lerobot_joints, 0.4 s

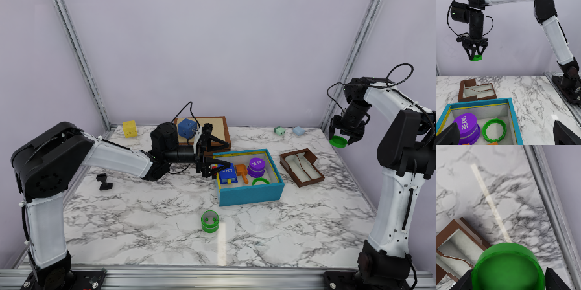R joints -9 123 119 -74 3 15, 453 -479 158, 20 -8 -98, -41 -91 -1, 61. L joints -41 111 61 50 48 0, 292 -30 221, 1 -100 0, -100 -1 0, 88. Camera -180 1 658, 76 -1 -64, 0 -100 1
{"right_j1.pos": -8.7, "right_j2.pos": 122.7, "right_j3.pos": 119.1, "right_j4.pos": -74.4, "right_j5.pos": 2.8, "right_j6.pos": 15.4, "right_grip.pos": 64, "left_j1.pos": -41.4, "left_j2.pos": 110.7, "left_j3.pos": 60.6, "left_j4.pos": 50.1, "left_j5.pos": 48.1, "left_j6.pos": -0.4, "left_grip.pos": 93}

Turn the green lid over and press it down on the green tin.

{"right_j1.pos": -4.4, "right_j2.pos": 123.6, "right_j3.pos": 132.0, "right_j4.pos": -86.3, "right_j5.pos": 0.5, "right_j6.pos": 20.8, "right_grip.pos": 52, "left_j1.pos": -41.6, "left_j2.pos": 110.7, "left_j3.pos": 60.7, "left_j4.pos": 50.2, "left_j5.pos": 48.1, "left_j6.pos": -0.6, "left_grip.pos": 94}
